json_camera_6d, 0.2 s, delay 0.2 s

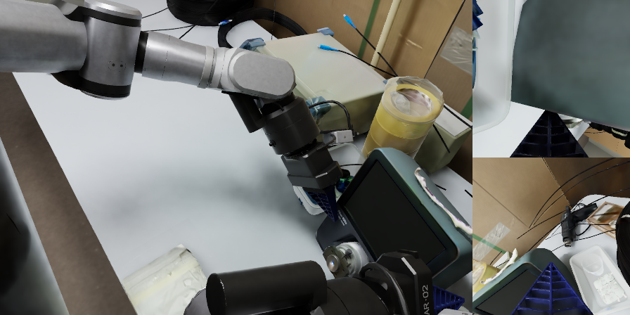R 256 166 437, 91 1 42, 3 99 -10, 0. L 184 109 703, 51 83 22, 41 -1 -91, 0. Camera 718, 0 -63 -78
{"right": {"position": [0.256, 0.166, 0.437], "rotation": [0.414, -0.101, -0.905, 0.031, 0.995, -0.096], "gripper": 0.000}, "left": {"position": [0.184, 0.109, 0.703], "rotation": [0.755, -0.555, 0.348, 0.409, -0.015, -0.912], "gripper": 0.000}}

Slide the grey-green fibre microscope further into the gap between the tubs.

{"right": {"position": [0.256, 0.166, 0.437], "rotation": [0.413, -0.100, -0.905, 0.031, 0.995, -0.095], "gripper": 0.000}, "left": {"position": [0.180, 0.109, 0.703], "rotation": [0.748, -0.566, 0.347, 0.410, -0.016, -0.912], "gripper": 0.000}}
